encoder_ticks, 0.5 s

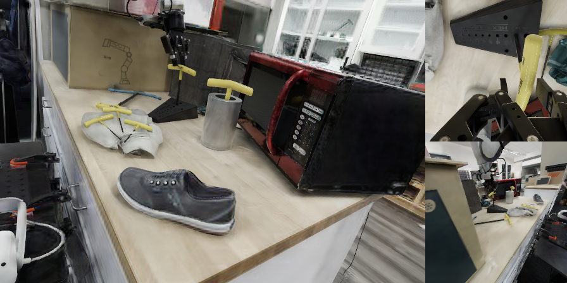R joints 26 22 -3 -90 -21 108 100, 637 184 198, 10 -34 -94, 94 34 -2, 42. Camera 144 -657 307, 61 70 -38, 79 -59 18
2345,2299,2013,1022,1809,3281,3182,42

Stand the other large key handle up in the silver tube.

2338,2306,2011,1008,1809,3318,3181,42
